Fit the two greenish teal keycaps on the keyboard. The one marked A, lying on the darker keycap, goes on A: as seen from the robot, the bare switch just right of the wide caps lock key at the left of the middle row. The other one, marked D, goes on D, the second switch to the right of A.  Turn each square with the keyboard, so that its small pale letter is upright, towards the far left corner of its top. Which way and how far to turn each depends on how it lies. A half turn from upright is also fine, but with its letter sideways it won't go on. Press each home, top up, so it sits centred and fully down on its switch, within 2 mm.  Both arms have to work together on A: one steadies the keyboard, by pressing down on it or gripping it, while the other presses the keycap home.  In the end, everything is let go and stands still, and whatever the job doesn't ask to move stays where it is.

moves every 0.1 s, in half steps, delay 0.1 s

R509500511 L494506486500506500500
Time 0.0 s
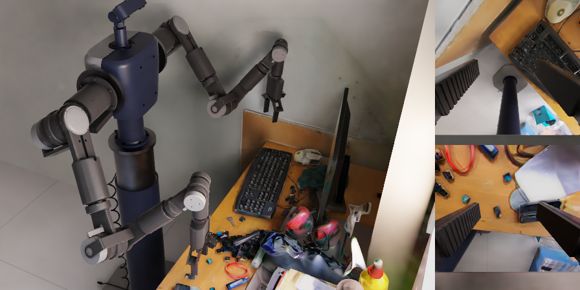C534 R487804519497600502467501406075e429770514 L558789715494600503538505408075e512765708

R516502525 L488508469498512499500
R532504549500500500493 L480516453496524499486
R545504567500498500494 L475522441497534497486
R560504586501498498485e549490545 L472524438497542497477
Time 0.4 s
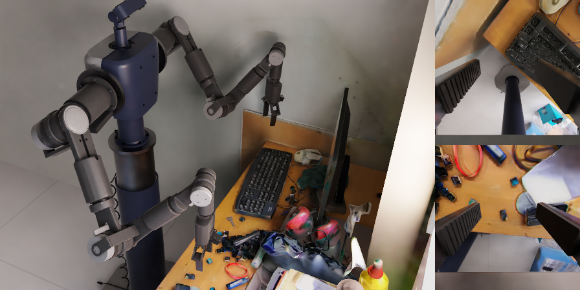C534 R492804525497600501467500406071e433770518 L556791710495600503527504404066e508767707

R568502595501498498490e554488551 L472524438496546499489e472528502
R570502597501496498483 L474524438497546497484e476526510
R571502600501496498491 L473524442499546498491
R569502601501498498485 L471524442499542498490
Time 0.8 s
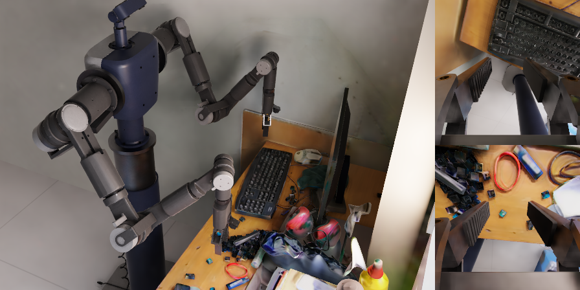C534 R507805542499600500467500406050e444767529 L551796698498600502495502400042e502772706

R569502601501498498492 L472522440497538497500
R569512601500496500489 L475518449498528499500e490516514
R567520600 L480516461498518499500e501512519
R557526589 L492508483500510500500
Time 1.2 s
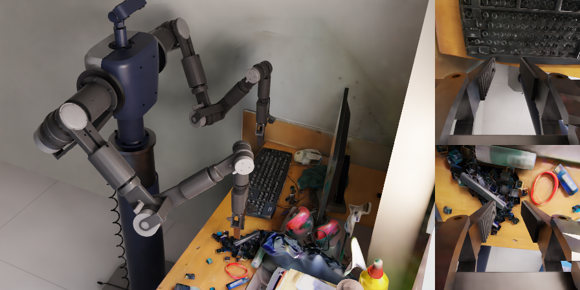C534 R522807561500600499468499405035e455763543 L546801686500600500471500404036e498776707

R551530577 L495500494
R532526555 L499496496
R518518539 L499496496e515502521
R507510521 L497498495e515502521
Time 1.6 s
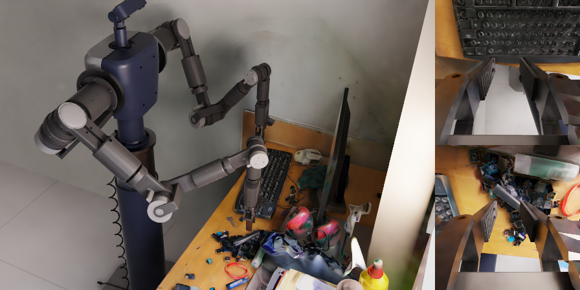C534 R531812574500600499469499405033e460759554 L546802685500600500469500405036e499777709

R499504510
R496502505 L497498497
R497502503 L497498497
R497502503
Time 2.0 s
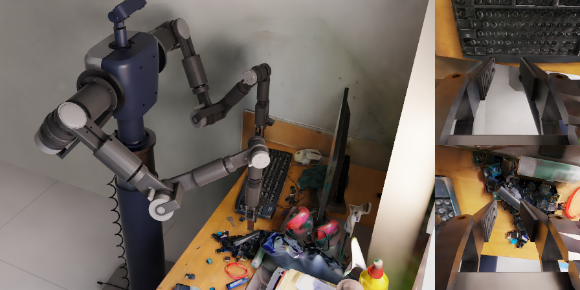C534 R532813575500600499469499405033e461759555 L546802685500600500469500405036e500777711

R497502503
hold
hold
hold
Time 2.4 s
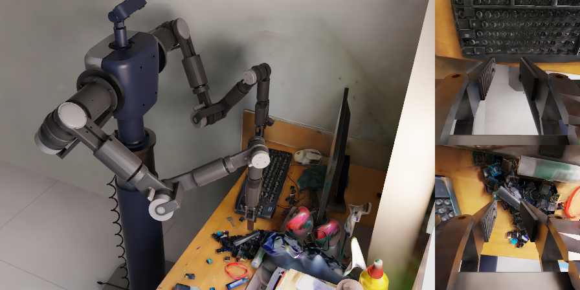C534 R532813575500600499469499405033e461759555 L546802685500600500469500405036e500777711

hold
R506502508501472498500
R511502513501444498500
R511502512498432499500
R509502511498428499500
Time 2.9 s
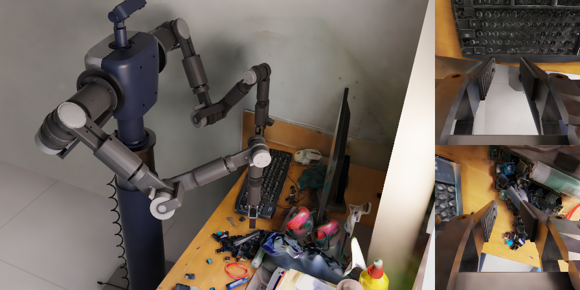C534 R533813578501600500497500400033e461757554 L546802685500600500469500405036e500777711

R510502509498426499500
R510502509500426500500
R510502509500426500500
R508504507498426499500
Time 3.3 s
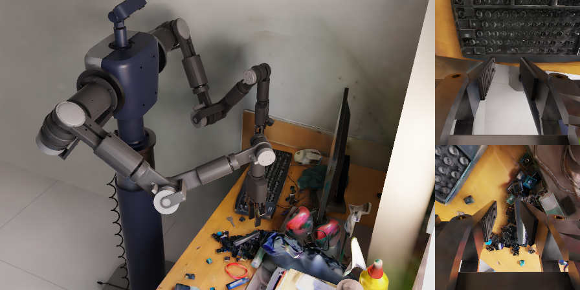C534 R535814581501600501552500414033e463753551 L546802685500600500469500405036e500777711

R508508507498426499500
R508510509500426500500
R505514506500438500500
R503518505498450499500
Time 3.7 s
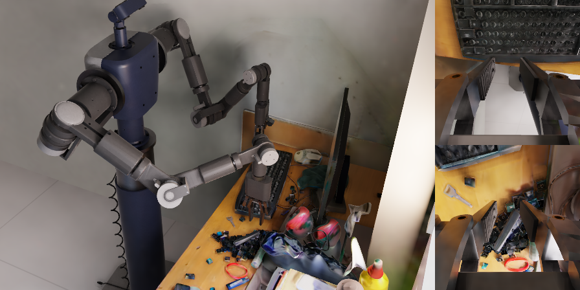C534 R537816583501600501589500455033e465750550 L546802685500600500469500405036e500777711

R501512502498472499500
R500504500500494500500
hold
hold
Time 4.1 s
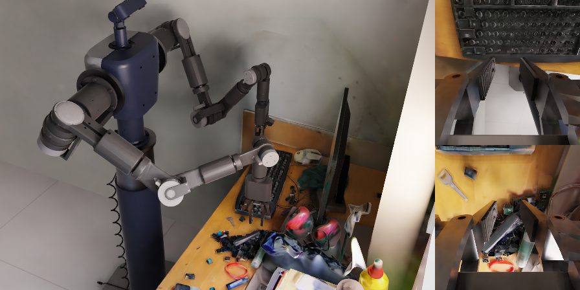C534 R537818583501600500596499471033e465749549 L546802685500600500469500405036e500777711

hold
R499506498500502500492
R497514495500504500492
R497518495499502502491
R497518497
R498514499
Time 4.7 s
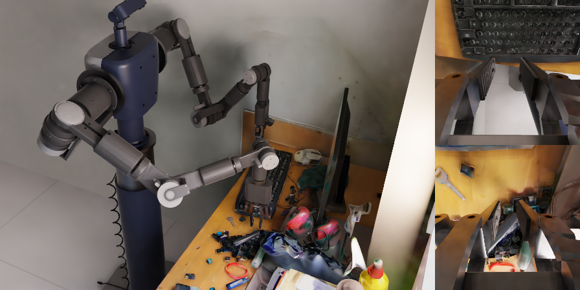C534 R537820582500600500595500469023e465750549 L546802685500600500469500405036e500777711

R498512499
R500508500
hold
hold
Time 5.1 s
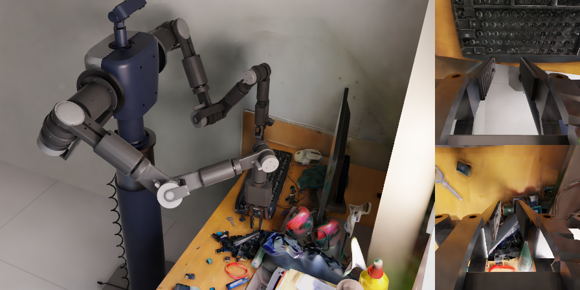C534 R537822582500600500595500469022e464751549 L546802685500600500469500405036e500777711

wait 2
R498500501
R494502505
R497506503
R498508501
R498508499
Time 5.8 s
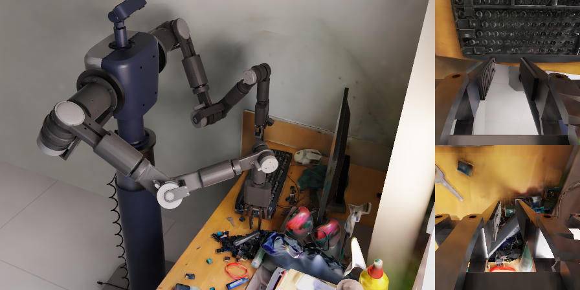C534 R536823582500600500595500469022e464751549 L546802685500600500469500405036e500777711

R500508500
R500504500
hold
hold
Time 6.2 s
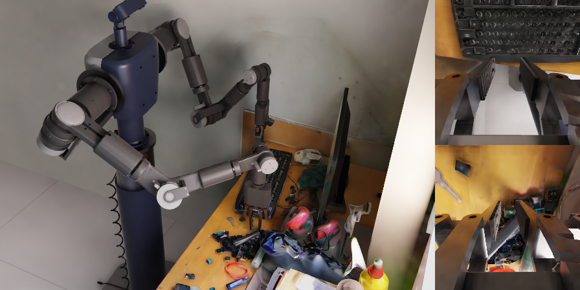C534 R536824583500600500595500469022e464752549 L546802685500600500469500405036e500777711

hold
hold
R500502500
hold
R500502500500502500488
R501502498500502500488
R500502500500500500492
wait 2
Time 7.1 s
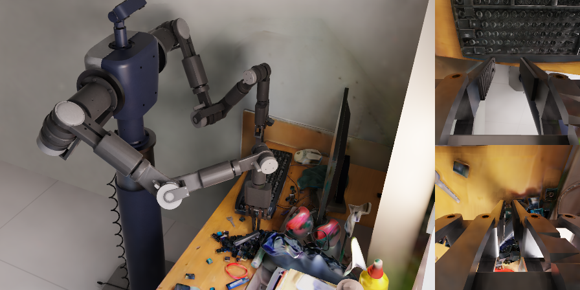C534 R537824582501600500595499469009e464752549 L546802685500600500469500405036e500777711

hold
R496502501
R495502503
R495502503
R493502502
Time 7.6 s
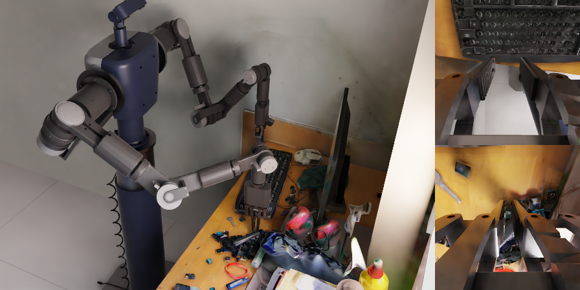C534 R536824583501600500595499469009e464752549 L546802685500600500469500405036e500777711

R493502502
R495502503
hold
hold
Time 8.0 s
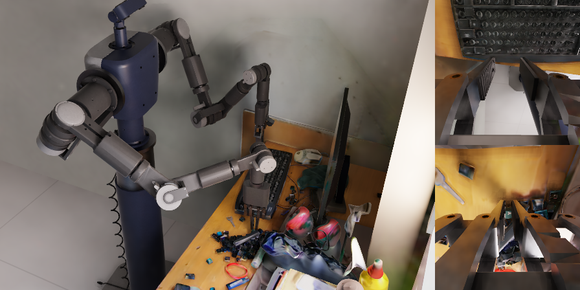C534 R535824584501600500595499469009e463753549 L546802685500600500469500405036e500777711

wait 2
R500496500
R500490500
R501492498500500500515
R503498497500500500515
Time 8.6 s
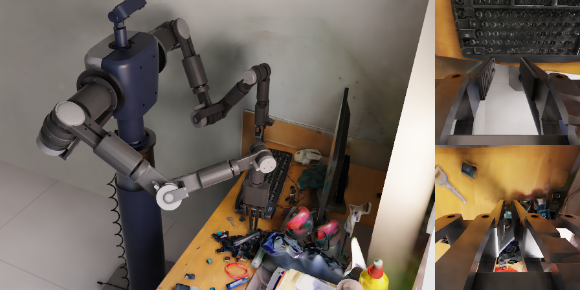C534 R534824584500600500595500469010e463753549 L546802685500600500469500405036e500777711

R503500497500500500511
hold
hold
hold
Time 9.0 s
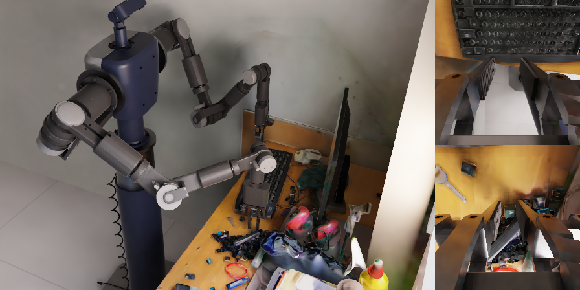C534 R535824583500600500595500469022e463752549 L546802685500600500469500405036e500777711

R499504498501494498500
R498508499499488498500
R499510498498492499500
R498510499
R500508500
